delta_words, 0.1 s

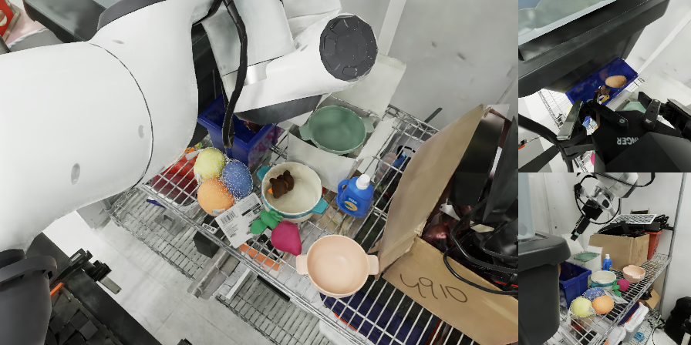R 56 602 564, -12 77 62, 97 -4 24, 84. Camera 856, 0 86 51, 100 0 0

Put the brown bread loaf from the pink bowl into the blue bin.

R left 8 down 5 near 6 ccw 1 close 1
